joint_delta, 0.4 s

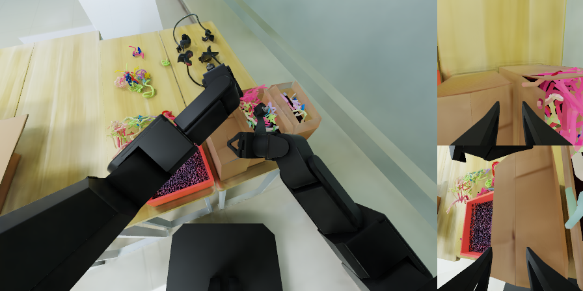R joints -7 16 33 -114 -46 -26 60, 469 -24 188, 43 62 -66, 30 -79 -54, 40. L joints 39 1 -45 78 36 67 -72, 627 -6 186, 36 -20 -91, 31 -90 32, 26. Torso joints 25. Base. Camera 219 26 622, 49 0 -87, 0 -100 0

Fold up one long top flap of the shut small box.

R511501503506502503496499 L498495484500529513524501 B500500500
